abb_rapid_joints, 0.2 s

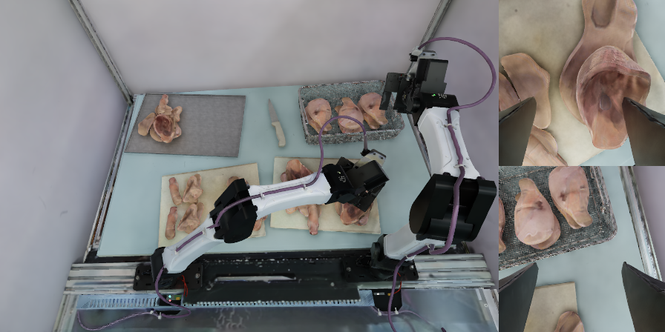R joints -12 86 79 -30 1 0, 416 -400 248, 78 -19 -59, -23 -97 1, 83. L joints -74 142 131 -44 -23 -25, 216 -248 93, 53 -40 -74, -64 -77 -4, 83. Camera -200 16 931, 53 4 -85, -2 -100 -6
T_ROB_R: MoveAbsJ [-11.9,86.0,78.6,-29.8,1.1,0.2], vmax, fine, tool0;
T_ROB_R: g_MoveTo 83.2;
T_ROB_L: MoveAbsJ [-73.7,142.4,130.7,-43.7,-23.4,-25.1], vmax, fine, tool0;
T_ROB_L: g_MoveTo 83.2;

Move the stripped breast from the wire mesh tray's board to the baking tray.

T_ROB_R: MoveAbsJ [-11.6,85.5,78.9,-29.1,0.2,-0.1], vmax, fine, tool0;
T_ROB_R: g_MoveTo 83.4;
T_ROB_L: MoveAbsJ [-75.4,145.8,134.8,-38.2,-27.0,-24.9], vmax, fine, tool0;
T_ROB_L: g_MoveTo 83.4;
